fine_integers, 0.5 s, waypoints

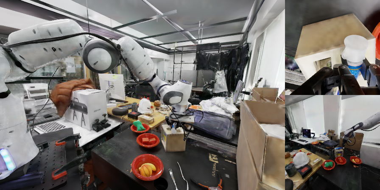R 762 -100 173, 10 25 -96, -71 70 10, 24. Camera 179 -564 558, 56 80 -20, 82 -57 0
76160,-10002,17269,-11192,27156,2824,2417

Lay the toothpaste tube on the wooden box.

77455,-10078,16478,-11225,26717,2557,0
